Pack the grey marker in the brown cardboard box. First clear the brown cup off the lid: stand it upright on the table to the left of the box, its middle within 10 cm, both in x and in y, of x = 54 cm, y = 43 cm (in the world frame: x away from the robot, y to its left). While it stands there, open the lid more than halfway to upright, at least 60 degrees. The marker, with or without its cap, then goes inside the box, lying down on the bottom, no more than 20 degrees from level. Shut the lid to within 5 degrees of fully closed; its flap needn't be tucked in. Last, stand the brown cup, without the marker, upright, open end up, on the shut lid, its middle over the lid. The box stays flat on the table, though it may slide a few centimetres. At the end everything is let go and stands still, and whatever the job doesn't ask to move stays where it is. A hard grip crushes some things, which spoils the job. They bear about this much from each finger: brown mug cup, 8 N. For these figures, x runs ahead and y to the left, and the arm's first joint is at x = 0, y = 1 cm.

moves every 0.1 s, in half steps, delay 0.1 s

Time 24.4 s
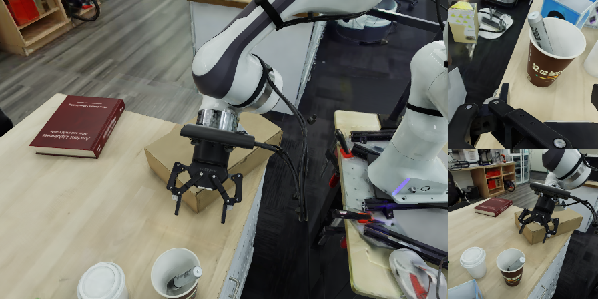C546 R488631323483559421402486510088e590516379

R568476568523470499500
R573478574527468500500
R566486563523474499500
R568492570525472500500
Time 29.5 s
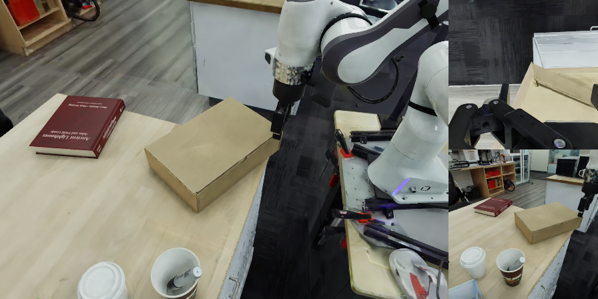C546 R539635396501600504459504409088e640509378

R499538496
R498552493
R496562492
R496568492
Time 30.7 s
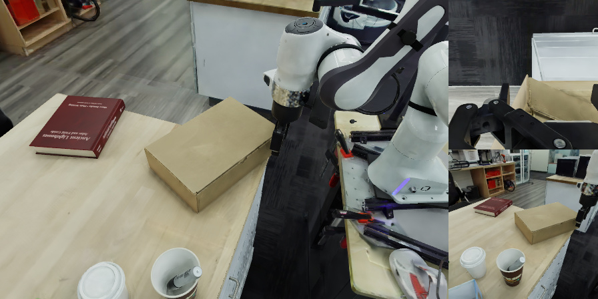C546 R540648394501600504461504408088e629508379

R480506489499506497500
R480506489499508496500
R481506488499508496500
R482506486499508496500
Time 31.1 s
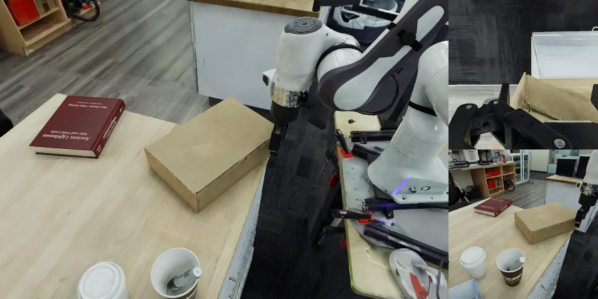C546 R539648393500600504461504408088e628508379

R484502484499506496500
R484500484499506496500
R486496485499506496500
R487492483499508496500
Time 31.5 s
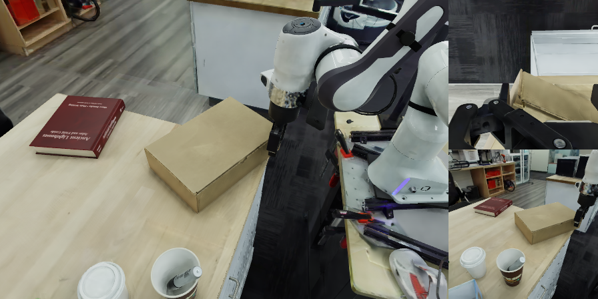C546 R537648392500600505461504408088e628508379

R488490484499508496500
R488484484499506496500
R489480482499506496500
R489476482497506495500
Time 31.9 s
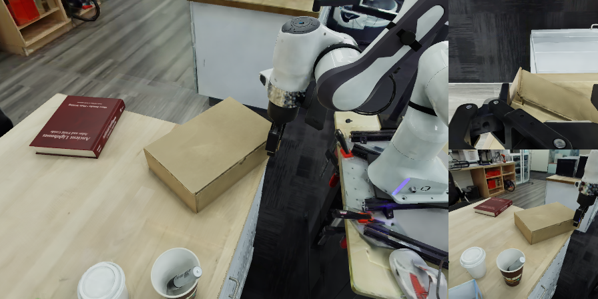C546 R536647392500600505461504408088e628508379

R489472482499506496500
R489470482499506496500
R492470480499506496500
R492470480497506497500
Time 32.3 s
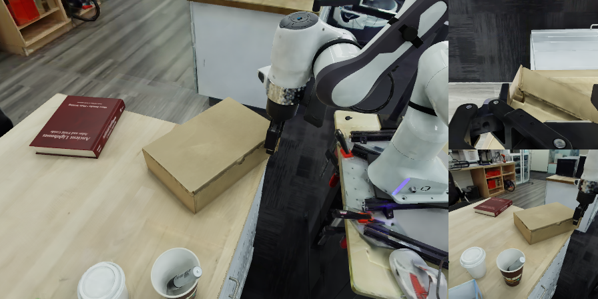C546 R535644392500600505461505408088e629508379

R492472480497506497500
R492472480497508497500
R490474478492508499500
R489474475489508501500
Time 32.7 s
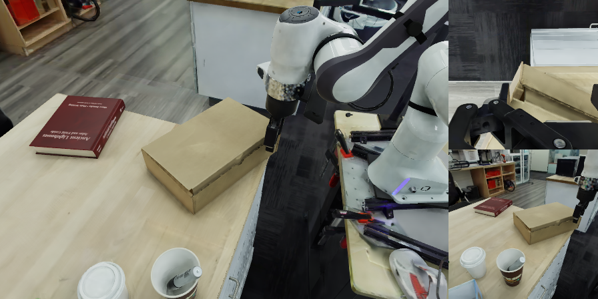C546 R535641391500600505461505408088e631508378

R490474472483506501500
R491472470479506501500
R491472470473504504500
R488472471468502507500
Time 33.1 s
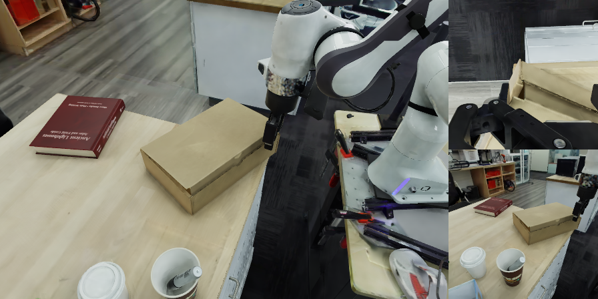C546 R533638390497600500459498409088e634508379

R490474472465500510500
R490474472463500511500
R495474471460500512500
R495474471458500514500
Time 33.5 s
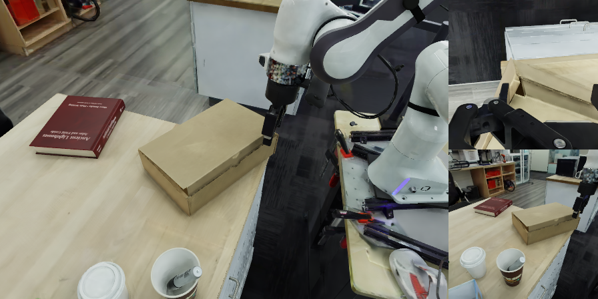C546 R532636389492599487459485410088e636508381

R497472472458500514500
R497470472457500516500
R497470472457500516500
R497468472455500515500
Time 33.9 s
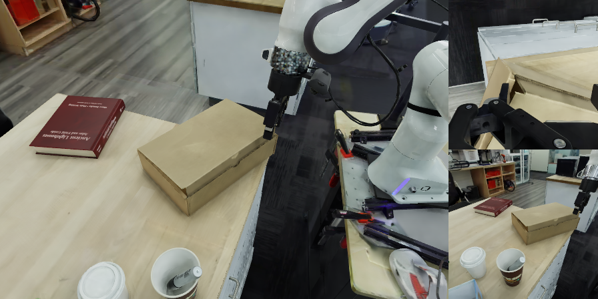C546 R531633388484594470461466414088e639508385

R497468472455498515500
R494468473457498516500
R492468474457500516500
R489466475457500516500
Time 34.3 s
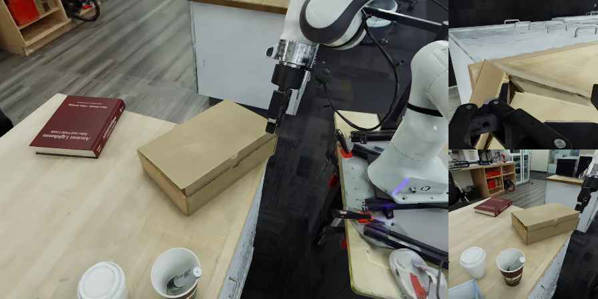C546 R532630387478586453465448422088e642509389

R487466477457500516500
R484464478457500516500
R481464481459500516500
R478466484462500515500
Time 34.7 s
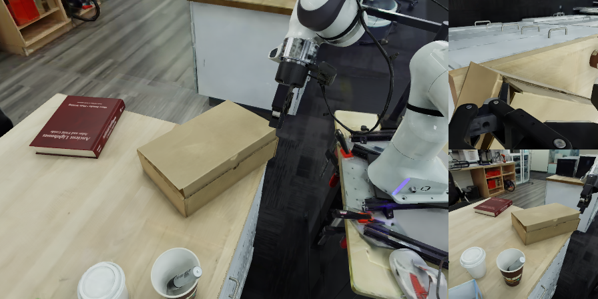C546 R532627386472574439470432433088e643510392

R475470488467500512500
R471474491469500511500
R469478492472500508500
R468480494475502507500
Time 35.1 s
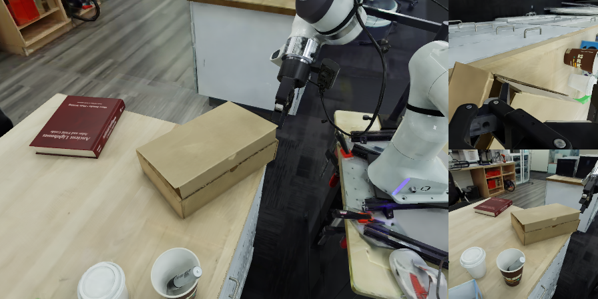C546 R532623384467562429476421443088e642510395

R470484496480502504500
R470486496484502503500
R472488497489500503500
R473488498491500501500
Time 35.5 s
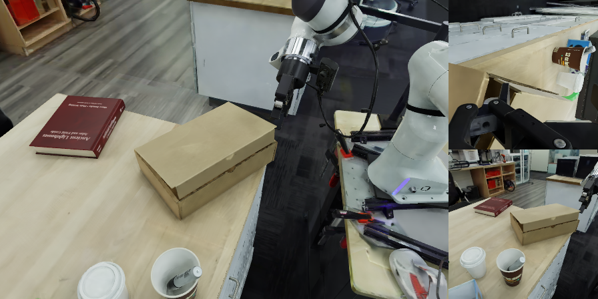C546 R531622383465555424478417449088e639509396

R475490500492502499500
R477490501492502499500
R477492501492502499500
R477492501494502500500
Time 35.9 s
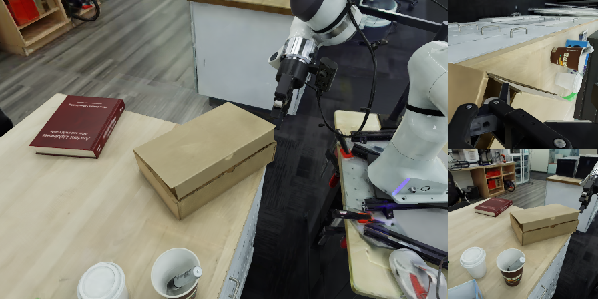C546 R531621383465554423478416450088e638509396

R479496501
R485498501
R494500500
hold
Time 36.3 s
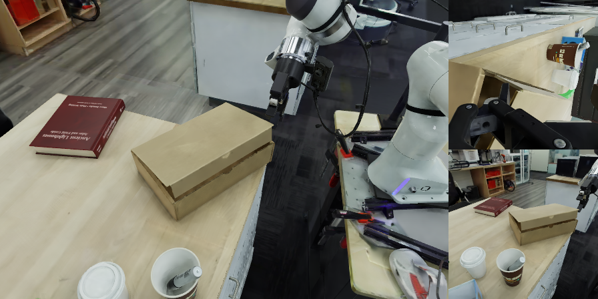C546 R528620383465553423478415452088e636509396

Re498498493
Re500500494
hold
hold
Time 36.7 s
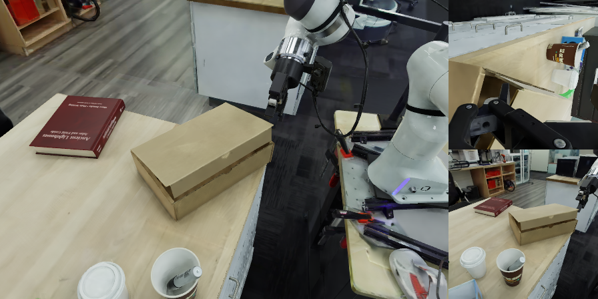C546 R528620383465553422478415452088e635509396

hold
hold
hold
hold
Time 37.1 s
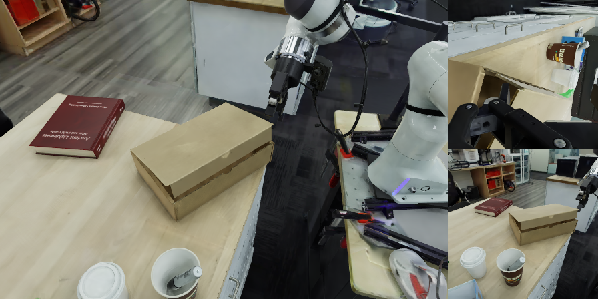C546 R528620383465553423478415452088e635509395

hold
hold
hold
hold
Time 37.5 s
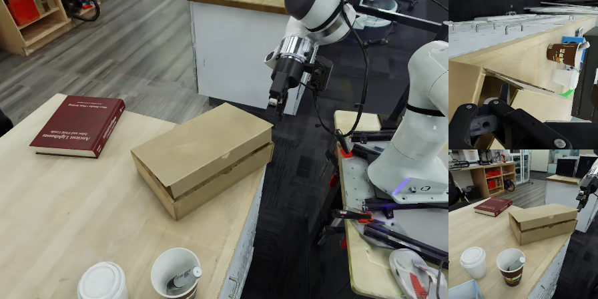C546 R528620383465553423478415452088e635509395

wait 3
R494488504
R491478508
R484460516
R477442524499502502500
R469426536501502503500
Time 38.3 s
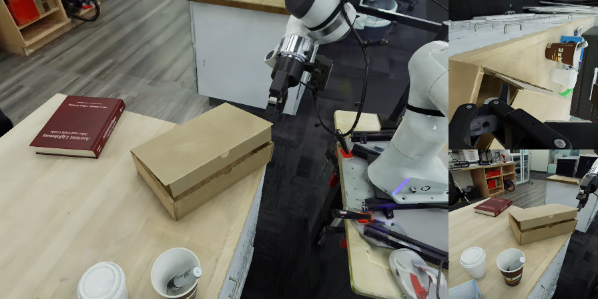C546 R527619384464552423479415452088e635509395

R467416544
R461414555506504500500
R457416562506504500500
R451424568508506501500
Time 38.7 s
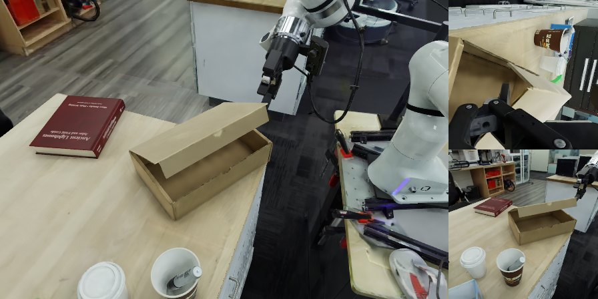C546 R521607390460550424482414453088e638509395

R447434571510506501500
R446448575512508502500
R445460579512508502500
R456478564509506499500
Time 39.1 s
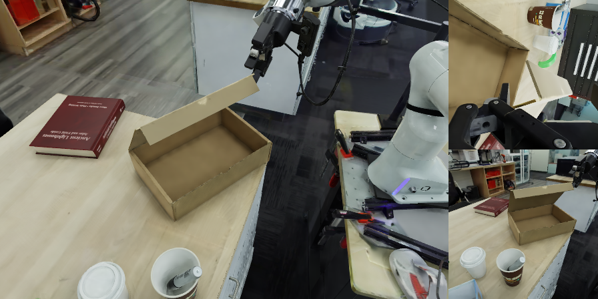C546 R513596399453550427485414450088e638509395

R454488565510508501500
R453494560510508501500
R452496558510508503500
R450498555509508505500
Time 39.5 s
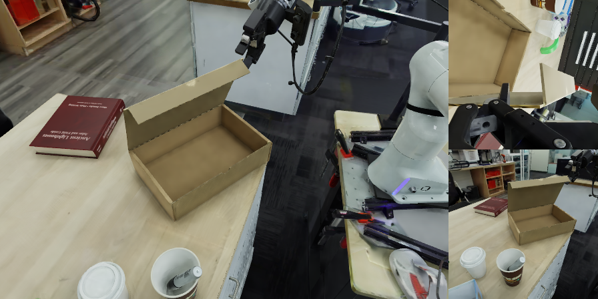C546 R508592408449552431486416448088e635509395

R454502550509508505500
R459506543509508505500
R462508538509506505500
R469508530508504502500
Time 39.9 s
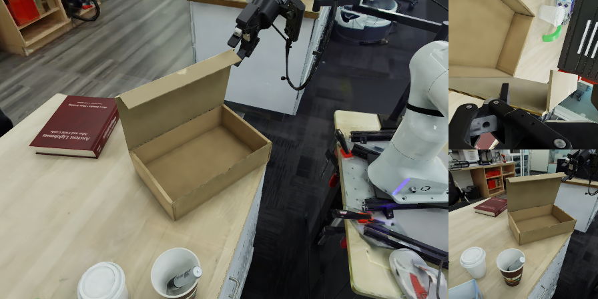C546 R504591412445551434486417447088e632509395

R472508529508504502500
R472508527508504502500
R470508526508504502500
R470508526508504502500
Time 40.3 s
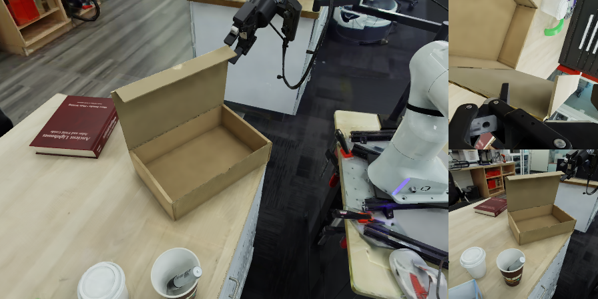C546 R502591415443551436487417445088e630508395

R474508523506504502500
R477508518506502500500
R481508515
R484508512
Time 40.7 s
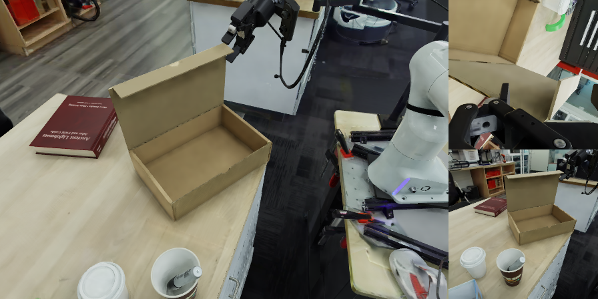C546 R500591417441551437488417445088e629508395

R484506512
R486508510
R487506508
R492506506
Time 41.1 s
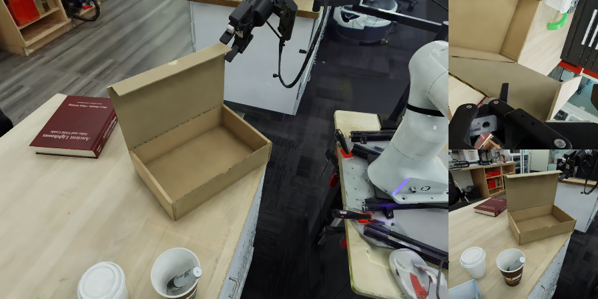C546 R499591418441552438488418444088e628508395

R496504505
hold
hold
hold
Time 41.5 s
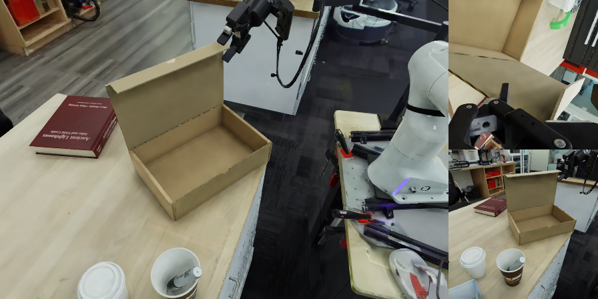C546 R498592418441553439487419443088e626508396

R503498497
R503498497
R503498497
R503498497
R503498497
R503498497
R503498497
R503498497
R503498497
R503498497
R503498497
R503500497
R503500497
R503500497
R503502497
R503502499
R504502499
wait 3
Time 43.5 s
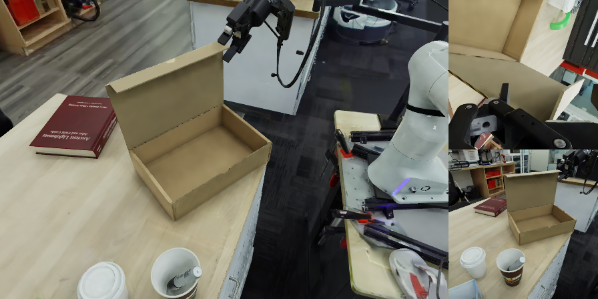C546 R498592418441553438487419443088e627508396

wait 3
R513500485
R525500468
R537500445501500496500
R544498428504500495500
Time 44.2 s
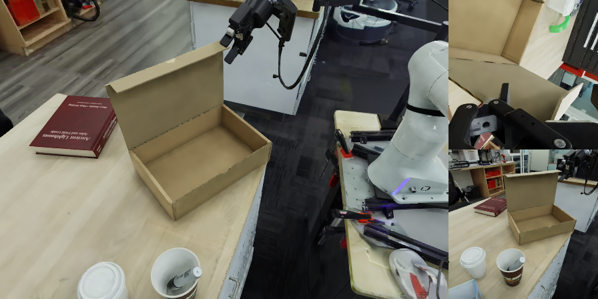C546 R500592416442553438488419442088e629509396

R538494441504502495500
R534492433507502492500
R534496429509500486500
R530498428510500482500
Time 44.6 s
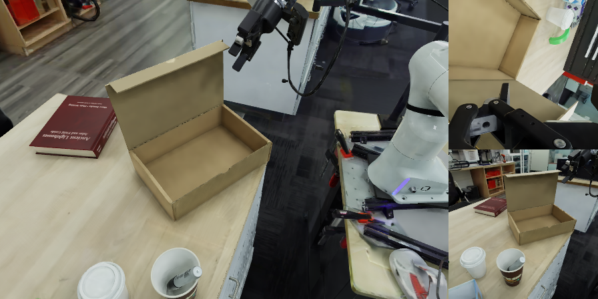C546 R505592405446557438487421440088e639509394

R521502421513498479500
R514506416516498478500
R509510419516498476500
R501516418516498476500
